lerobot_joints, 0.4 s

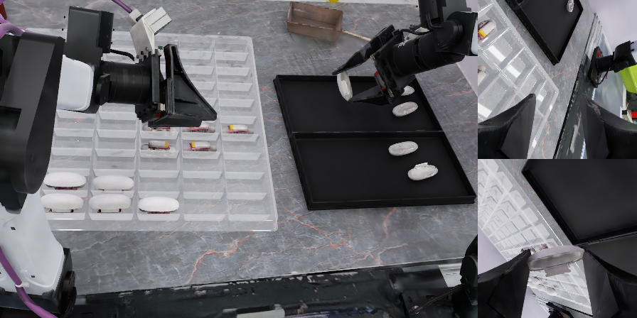R joints 4 97 65 -25 -21 57, 389 -185 108, 48 40 -78, -56 -55 -62, 56. L joints -10 87 40 10 64 -23, 273 93 143, 18 -95 -26, -50 -31 81, 47. Camera -266 190 713, 61 -20 -77, -12 -98 16
{"right_j1.pos": 4.1, "right_j2.pos": 97.4, "right_j3.pos": 64.9, "right_j4.pos": -24.8, "right_j5.pos": -21.1, "right_j6.pos": 56.9, "right_grip.pos": 64, "left_j1.pos": -10.4, "left_j2.pos": 86.9, "left_j3.pos": 40.1, "left_j4.pos": 9.9, "left_j5.pos": 64.0, "left_j6.pos": -22.5, "left_grip.pos": 54}

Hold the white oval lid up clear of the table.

{"right_j1.pos": 6.8, "right_j2.pos": 91.6, "right_j3.pos": 55.1, "right_j4.pos": -10.9, "right_j5.pos": -25.0, "right_j6.pos": 49.9, "right_grip.pos": 52, "left_j1.pos": -11.6, "left_j2.pos": 90.4, "left_j3.pos": 32.7, "left_j4.pos": 41.4, "left_j5.pos": 59.2, "left_j6.pos": -54.4, "left_grip.pos": 55}
